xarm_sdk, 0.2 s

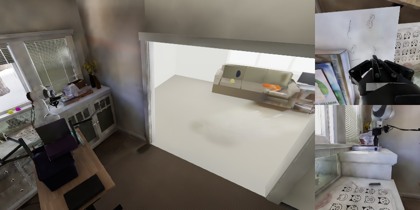R 493 -168 244, 0 0 -100, -20 98 0, 2. Camera -2008 -5 1477, 63 -58 -52, -68 -73 0
arm.set_servo_cartesian([492.8, -168.2, 244.0, -179.9, -0.1, -168.7])
arm.set_gripper_position(19)

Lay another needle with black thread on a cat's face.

arm.set_servo_cartesian([488.9, -166.4, 276.6, -179.9, 0.0, -168.7])
arm.set_gripper_position(0)
